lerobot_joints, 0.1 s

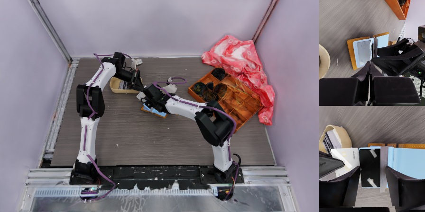R joints 45 113 78 -18 28 78, 382 15 69, 70 6 -71, -46 -73 -51, 56. L joints -12 143 126 -64 58 5, 434 68 95, -9 -85 -52, -34 -46 82, 0. Camera -158 -29 966, 49 1 -87, -1 -100 -2
{"right_j1.pos": 45.4, "right_j2.pos": 113.0, "right_j3.pos": 77.7, "right_j4.pos": -17.6, "right_j5.pos": 27.5, "right_j6.pos": 77.9, "right_grip.pos": 63, "left_j1.pos": -12.2, "left_j2.pos": 142.6, "left_j3.pos": 125.9, "left_j4.pos": -64.0, "left_j5.pos": 58.0, "left_j6.pos": 5.5, "left_grip.pos": 0}

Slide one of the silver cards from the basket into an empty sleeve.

{"right_j1.pos": 46.0, "right_j2.pos": 115.3, "right_j3.pos": 78.6, "right_j4.pos": -23.2, "right_j5.pos": 29.0, "right_j6.pos": 77.5, "right_grip.pos": 88, "left_j1.pos": -9.6, "left_j2.pos": 145.6, "left_j3.pos": 129.8, "left_j4.pos": -69.1, "left_j5.pos": 57.2, "left_j6.pos": 8.6, "left_grip.pos": 0}
